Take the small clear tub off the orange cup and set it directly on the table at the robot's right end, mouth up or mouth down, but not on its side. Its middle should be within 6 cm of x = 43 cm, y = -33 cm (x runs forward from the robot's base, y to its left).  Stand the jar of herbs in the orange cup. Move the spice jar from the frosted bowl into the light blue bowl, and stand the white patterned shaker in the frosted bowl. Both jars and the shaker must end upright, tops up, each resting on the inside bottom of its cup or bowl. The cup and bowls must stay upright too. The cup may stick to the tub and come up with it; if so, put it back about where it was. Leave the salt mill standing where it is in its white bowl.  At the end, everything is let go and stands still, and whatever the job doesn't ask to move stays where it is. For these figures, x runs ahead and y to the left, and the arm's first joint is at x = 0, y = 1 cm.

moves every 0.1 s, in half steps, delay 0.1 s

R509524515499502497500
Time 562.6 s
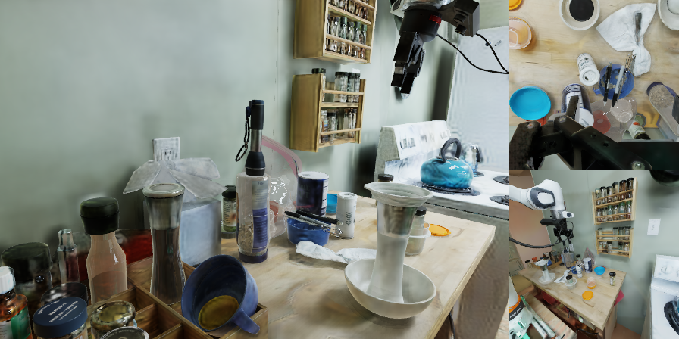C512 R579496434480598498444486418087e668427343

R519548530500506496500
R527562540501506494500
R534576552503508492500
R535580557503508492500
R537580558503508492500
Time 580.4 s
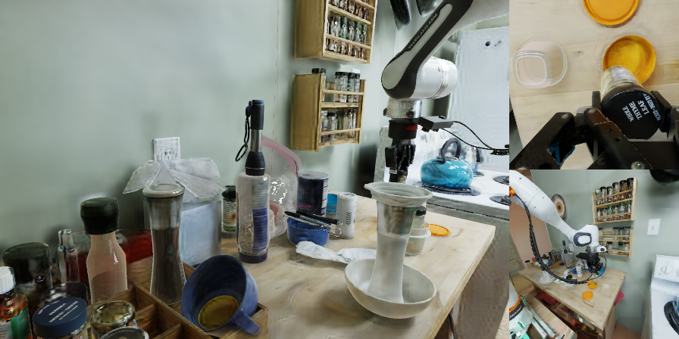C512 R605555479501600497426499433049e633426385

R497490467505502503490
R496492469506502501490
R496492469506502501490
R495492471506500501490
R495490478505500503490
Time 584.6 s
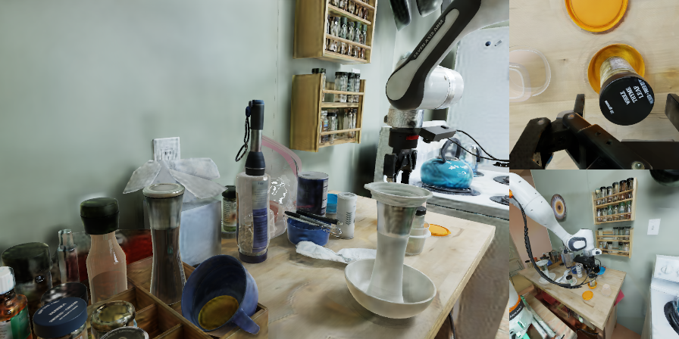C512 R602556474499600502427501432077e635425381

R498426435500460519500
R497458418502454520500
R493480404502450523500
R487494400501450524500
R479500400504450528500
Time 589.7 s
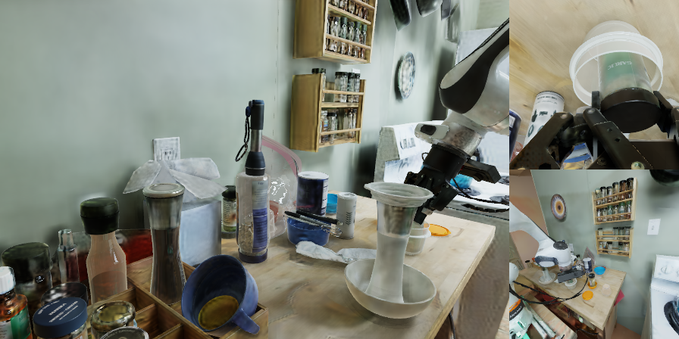C512 R591564430455589492521501402050e670426367

R501394506
R499368502496504502490
R500350500496508502490
R492368521497518501490e539524402
R485392543498526499490e510510442
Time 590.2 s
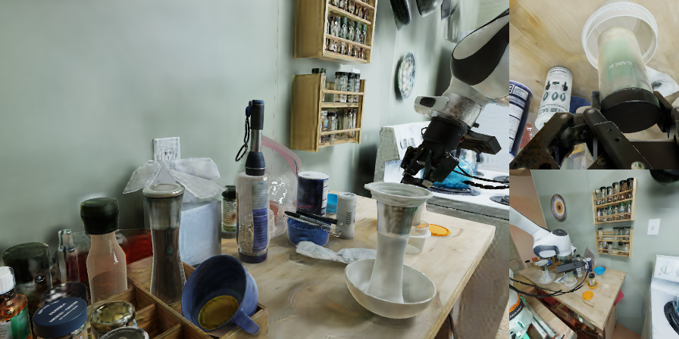C512 R589544432454588492519501402050e674428355

R482424552498530496490
R476464562496530495490
R470492571494532494490
R464514586494532494490
R469520570495526492490
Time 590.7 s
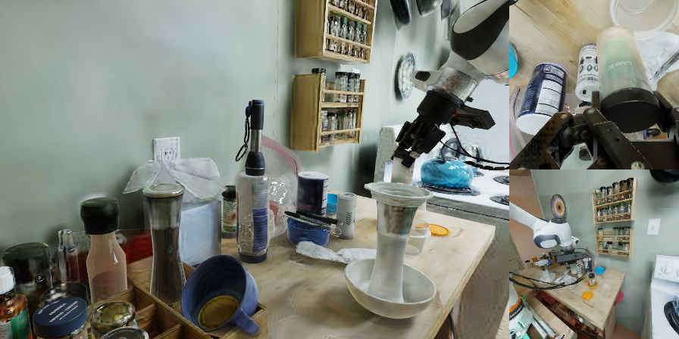C512 R585535443451587501501502400050e673427353

R464524577495526492490
R463524583495528492490
R458524594496532495490
R464518577496524495490
R462522580496526495490
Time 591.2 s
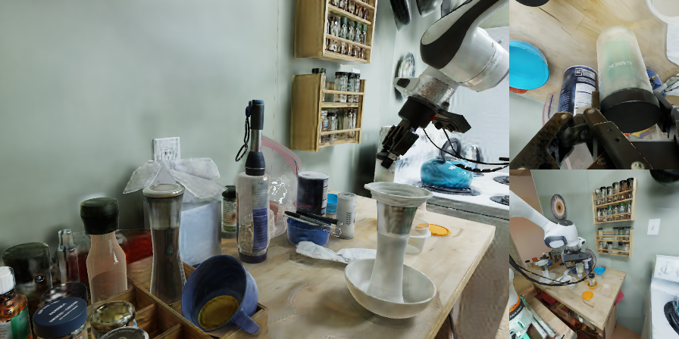C512 R580539455453588507488501401050e661424363

R462522585498528496490
R456522595498532496490
R464518577498524496490
R462520580499524494490
R459522585498528496490
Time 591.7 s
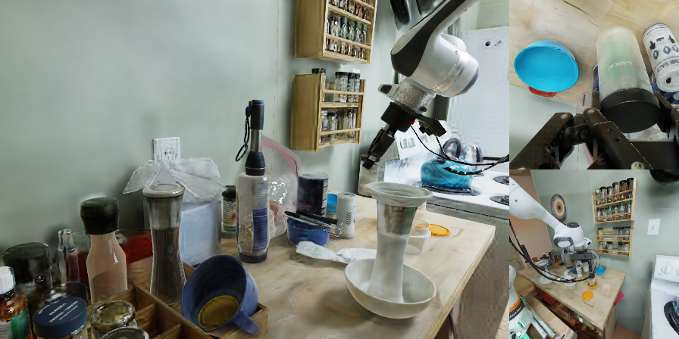C512 R574542469455588513472500404050e645423373

R453522595498532496490
R462520577498526496490
R459522581498526496490
R456524586498528496490
R455524592499530497490
